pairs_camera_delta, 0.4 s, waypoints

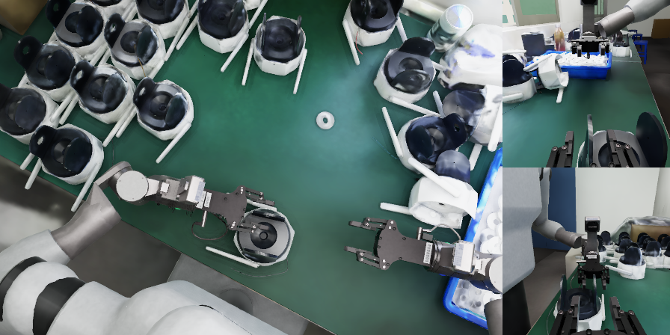R 186 126 774, -97 -23 4, 23 -95 21, 38. L 27 95 853, 97 24 3, -23 95 -20, 41. Camera 965, 0 -21 -98

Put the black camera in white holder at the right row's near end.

R: position x=-1 y=+0 z=+0 rotation rx=-0.1 ry=+0.4 rz=-0.2 grip=+1 | L: position x=+1 y=-1 z=+1 rotation rx=+0.2 ry=-0.3 rz=-0.8 grip=-41
